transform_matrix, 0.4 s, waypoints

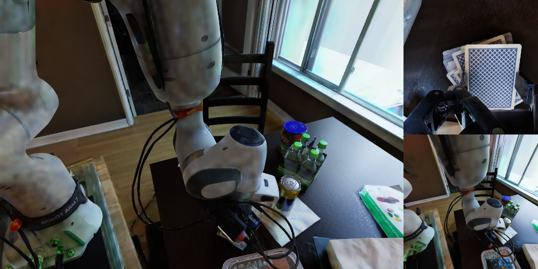R 389 -200 25, 0 0 -100, -15 99 0, 59. Camera 155 -425 624, 39 67 -63, 85 -53 -3
matrix: -0.989 -0.148 -0.001 0.389 -0.148 0.989 0.000 -0.200 0.001 0.000 -1.000 0.025; gripper: 0.059

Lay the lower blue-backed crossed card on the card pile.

matrix: -0.989 -0.148 -0.001 0.389 -0.148 0.989 0.001 -0.200 0.001 0.001 -1.000 0.024; gripper: 0.088
